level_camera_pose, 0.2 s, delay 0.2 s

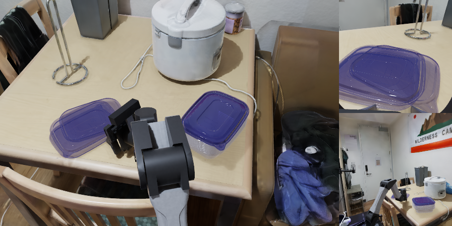R -168 743 622, -73 29 62, 64 -1 77, 57. Camera 753, 0 72 70, 100 0 0
R458686405427529562564499577057

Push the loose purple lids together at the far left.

R452687407427529562564499576057
